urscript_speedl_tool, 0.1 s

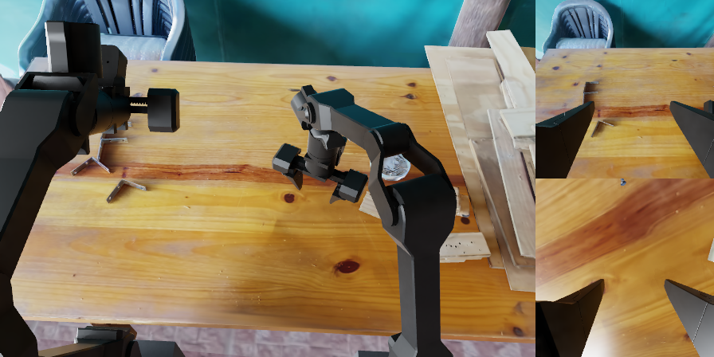R 103 707 488, 1 100 -1, 88 -1 -48, 70. L -221 453 483, 3 64 76, 100 1 -5, 86. Camera 739, 0 80 60, 100 0 0

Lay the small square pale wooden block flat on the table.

speedl(in_tool([0.109, 0.202, -0.012, 0.01, 0.00, -0.02]), a=5) # right
rq_move(48) # right
speedl(in_tool([0.000, 0.000, 0.000, 0.00, 0.00, 0.00]), a=5) # left
rq_move(0) # left
